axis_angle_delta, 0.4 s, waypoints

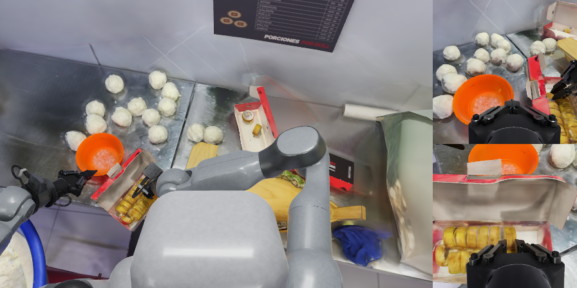R 401 201 43, 30 43 -85, 82 -57 0, 17. L 409 345 146, 61 -46 -64, -60 -80 0, 0. Camera -22 -46 1253, 43 1 -90, 0 -100 -1

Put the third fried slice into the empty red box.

right position: 0.0 0.0 1.8; rotation: 0.51 -0.09 0.86 0.9; gripper: 1.4
left position: 0.0 0.0 0.0; rotation: 0.51 0.07 -0.85 0.1
